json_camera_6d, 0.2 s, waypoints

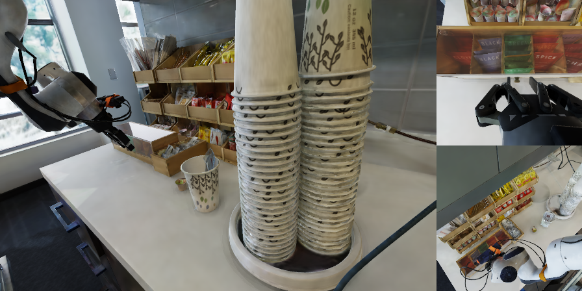R -351 4 824, 41 64 65, 74 18 -65, 56. Camera 331, -11 -92 -38
{"arm": {"position": [-0.351, 0.004, 0.824], "rotation": [0.535, -0.744, 0.400, 0.739, 0.184, -0.648], "gripper": 0.056}}

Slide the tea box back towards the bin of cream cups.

{"arm": {"position": [-0.324, -0.005, 0.856], "rotation": [0.531, -0.746, 0.402, 0.743, 0.183, -0.644], "gripper": 0.056}}
